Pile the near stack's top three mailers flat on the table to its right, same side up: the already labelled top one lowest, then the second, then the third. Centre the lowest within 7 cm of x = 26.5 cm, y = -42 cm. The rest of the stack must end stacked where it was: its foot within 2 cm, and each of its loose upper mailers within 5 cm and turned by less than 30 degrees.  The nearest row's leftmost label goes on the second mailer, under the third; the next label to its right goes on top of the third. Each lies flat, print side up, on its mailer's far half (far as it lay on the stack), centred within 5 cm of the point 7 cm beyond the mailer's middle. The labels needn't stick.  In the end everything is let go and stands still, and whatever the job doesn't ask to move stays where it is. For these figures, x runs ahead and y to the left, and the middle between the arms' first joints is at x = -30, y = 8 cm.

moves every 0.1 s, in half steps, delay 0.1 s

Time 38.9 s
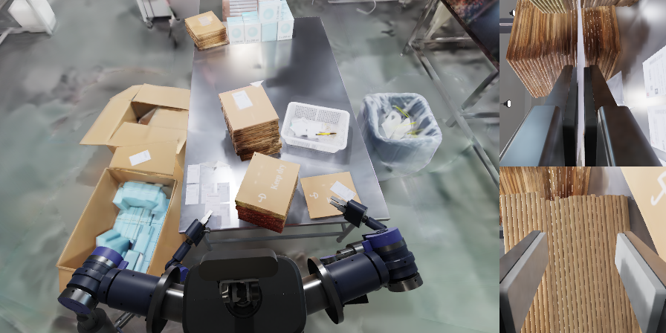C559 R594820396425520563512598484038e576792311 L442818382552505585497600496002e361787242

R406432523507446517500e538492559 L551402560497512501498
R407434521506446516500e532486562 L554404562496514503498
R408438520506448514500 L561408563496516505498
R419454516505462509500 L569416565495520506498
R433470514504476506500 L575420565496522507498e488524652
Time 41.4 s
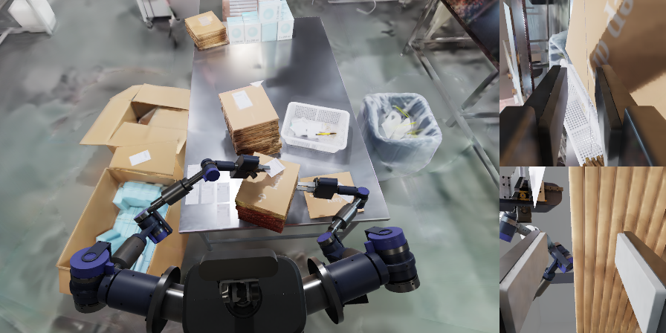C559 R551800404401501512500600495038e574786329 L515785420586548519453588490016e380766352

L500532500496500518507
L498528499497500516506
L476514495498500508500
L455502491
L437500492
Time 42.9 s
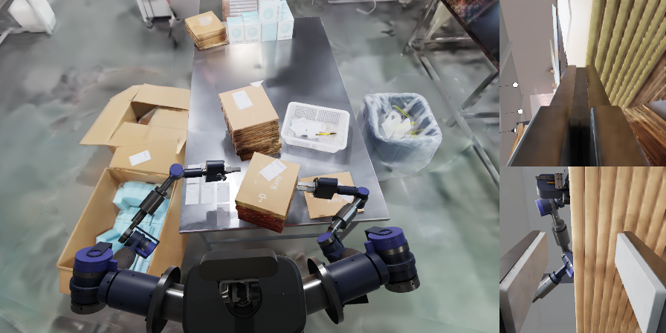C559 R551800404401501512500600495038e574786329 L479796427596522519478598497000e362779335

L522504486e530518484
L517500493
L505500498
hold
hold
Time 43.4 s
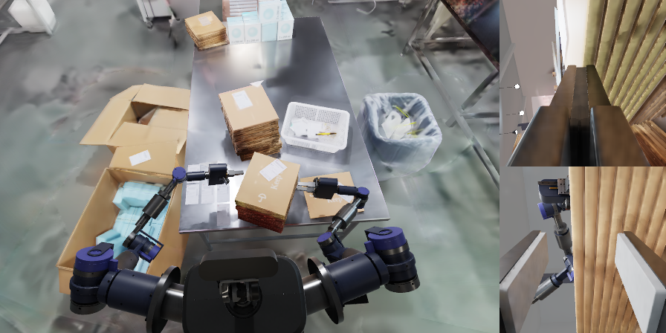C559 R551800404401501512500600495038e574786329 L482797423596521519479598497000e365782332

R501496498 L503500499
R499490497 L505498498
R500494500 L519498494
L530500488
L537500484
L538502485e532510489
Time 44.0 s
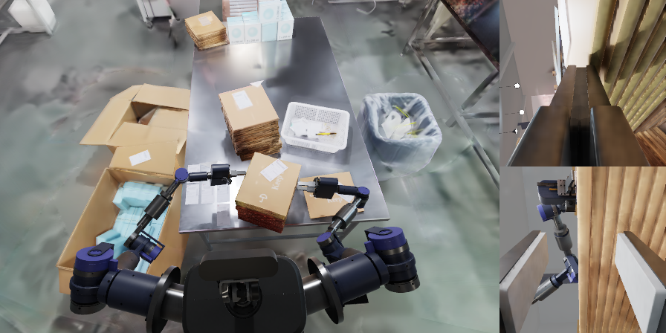C559 R551799404401501512501600495038e574786329 L486797422596521519480598496000e367782331

L536500486e532510489
L533498487
L518500491
L504500495
hold
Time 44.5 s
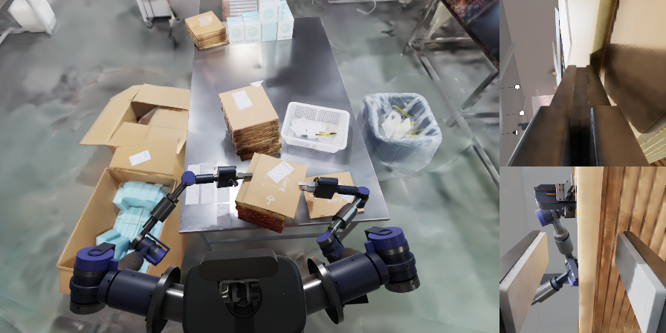C559 R551799404401501512501600495038e574786329 L494797419596521519480598497000e372784330

hold
hold
R498500499500500500483 L486498506
R500500500500500500483 L470496512
R500500500500500500484 L467496513
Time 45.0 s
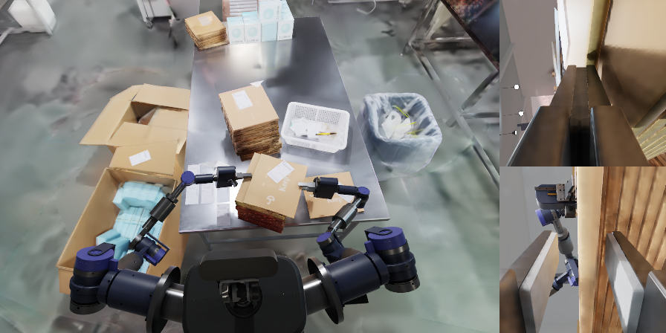C559 R551799404401501512501600495024e574786329 L492797420596521519479598496000e372784330

R500500500500500500487 L470496512
R500500500500500500487 L484496506
R500500500500500500490 L496498503
R500500500500500500492
R500500500500500500492
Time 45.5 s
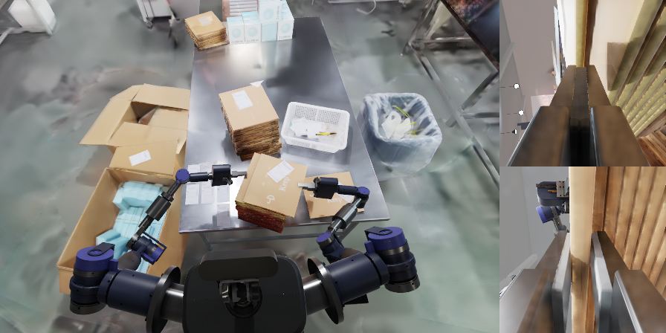C559 R551799404401501512501600495010e573786329 L487796422596521519479598496000e369783330

R500500500500500500492
R500486500503500499492
R500474500506500501492
R500472500506500501492
R500474500506500501492
R500486500 Le510504494
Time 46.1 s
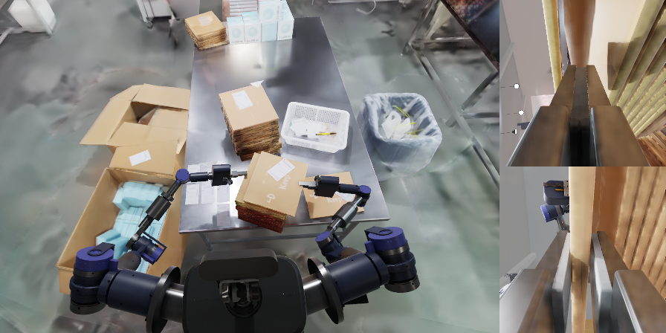C559 R551794404401501512501600499009e572786330 L487796422596521519479598496000e369783330

Le509504495
hold
hold
hold
hold
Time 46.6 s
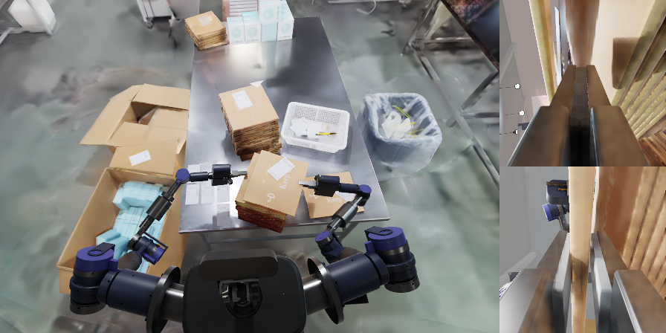C559 R551793404401500512500600500009e572785330 L487796422596521519480598497000e369783330

R526498497500506500492 L479494507500500500514
R552498494500514500492 L457490515500500500509
R585500490500522500492 L427484527500500500512
R609498486500528500492 L407476535500500500511
R621498484501530498492 L404474538500500500516
R626498484500532500492 L407476535500500500513e480490510
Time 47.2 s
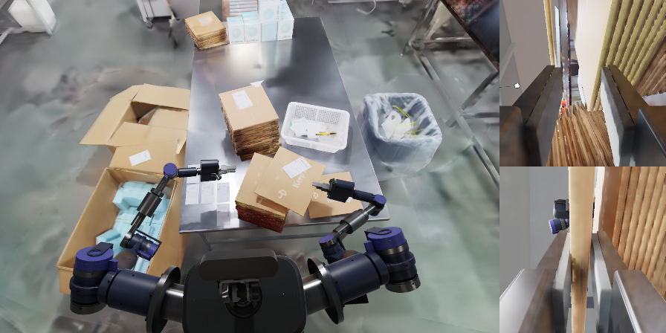C559 R571792401405500530500600500009e577788327 L470792427596521518479598496026e362781332

R630498485500534500492 L430482526500500500508e494496504
R628498484500534500492 L453488519502500501506
R629498487500536500492 L478494509
R628498489500536500492 L495498502
R623502489498536499492
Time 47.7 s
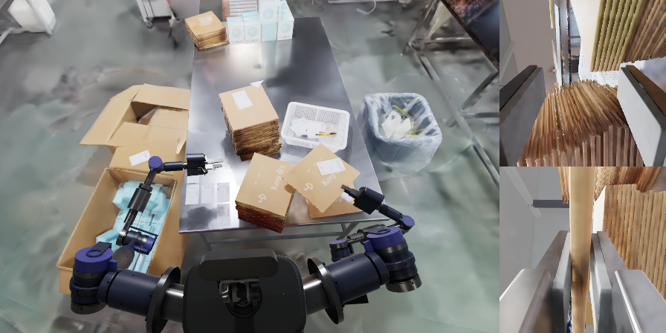C559 R606791398419499559499600500009e587791324 L456789433596521519479598497039e358779334

R619506489498538499492
R584532488500536500492 Le515508496
R551556487500534500492 Le518508495
R510586485500534500492
R478608485500534500492
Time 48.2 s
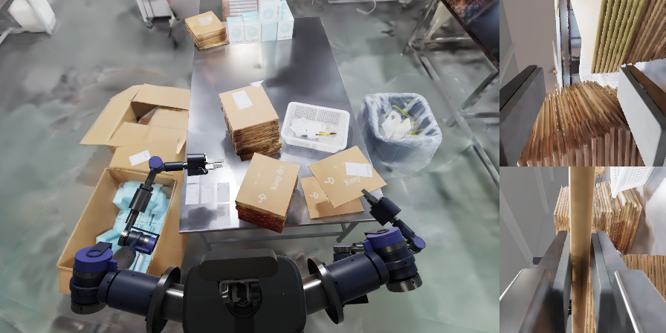C559 R629800395444500583501600500009e588792319 L456788433596521519479598497039e360780334

R459618484496530503492
R453618486496526503492
R453618491495518502492
R456616494493514501492
R469592496495508502492 Le515506496
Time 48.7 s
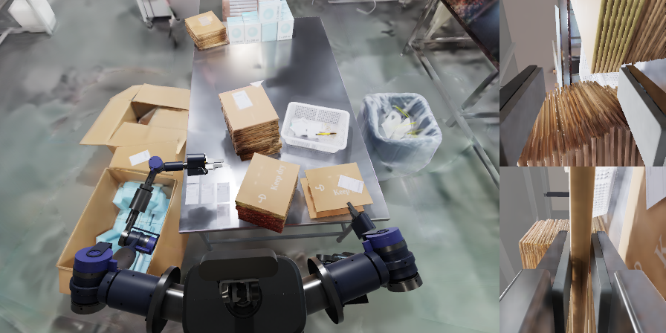C559 R619832392466503594501600498009e570791310 L456788433596521519479598497039e360780334

R478568496495504502492 Le515506496
R490550497
R498540499
R500522500
R502504501
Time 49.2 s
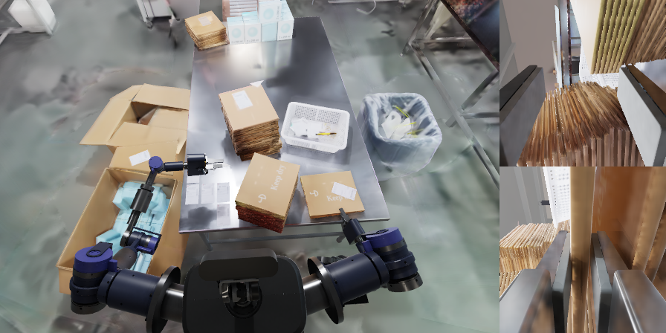C559 R615847391468505595500600494009e570792308 L456788433596521519479598497039e362780333

R500500500
hold
hold
hold
R500496500495496497514
R499492502489494495508
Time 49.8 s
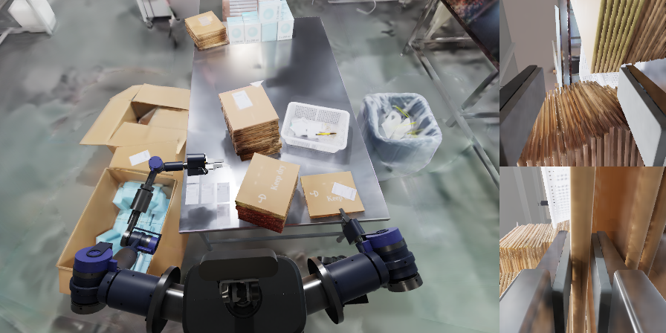C559 R615848391468506595501600493013e570792308 L456788433596521519479598497039e362780333

R498492504486492493504
R499496502486492493500
R496494503479486488508
R496494503472480484507
R498494504467474482510
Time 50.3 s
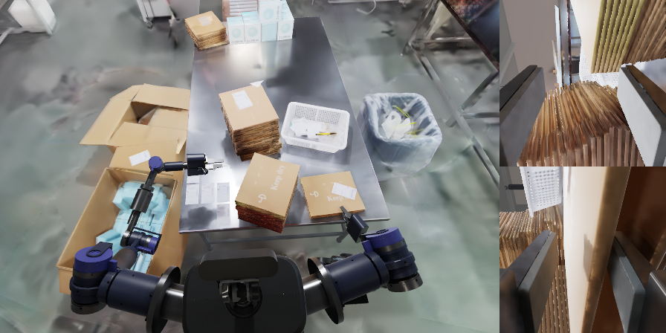C559 R615846392460525588510597478027e569791307 L456788433596521519479598497039e362780333

R495494502461470479509
R501494485475482483500
R503496470490492493500
R507496445
R511494427500498500500
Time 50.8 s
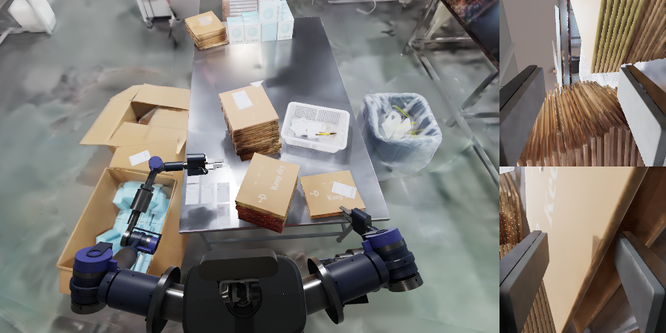C559 R615844388451548573527588461037e573793306 L456788433596521519479598497039e362780333

R529468441514484511515
R549440459527472522515
R554440471525476521512
R546448478521480517509
R528472489512488508500
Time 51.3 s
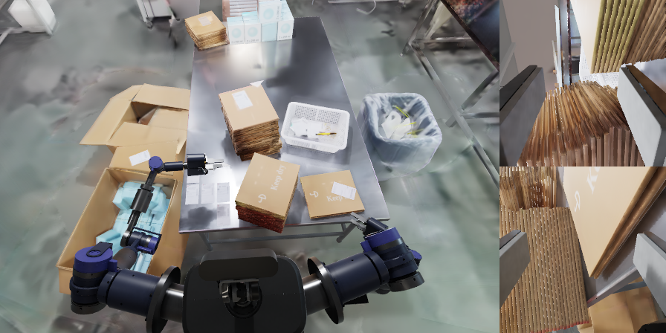C559 R624833375433528569519596480059e592796302 L456788433596521519479598497039e362780333

R510494498
hold
hold
hold
hold
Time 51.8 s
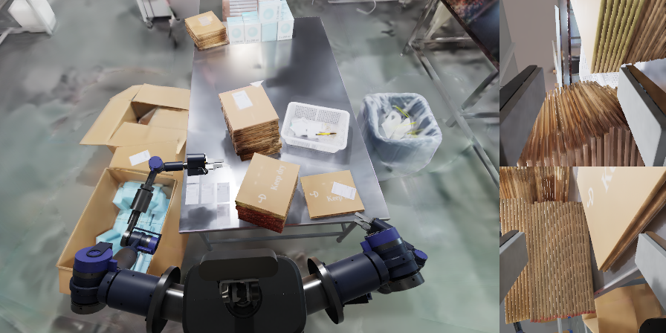C559 R626831374430524568518597484060e598796303 L456788433596521519479598497039e362780333

hold
hold
hold
hold
hold
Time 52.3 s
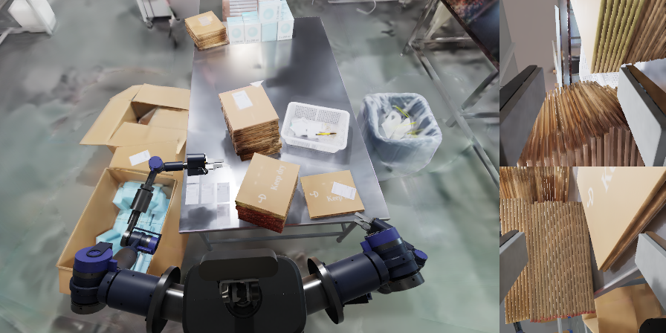C559 R626831374430524568518597484060e598796303 L456788433596521519479598497039e362780333

hold
hold
hold
hold
hold
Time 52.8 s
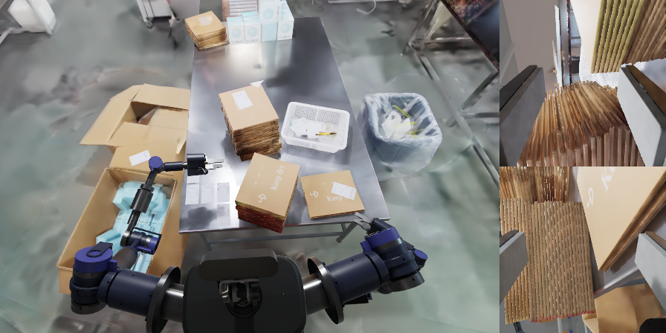C559 R626831374430524568518597484060e598796303 L456788433596521519479598497039e362780333

done
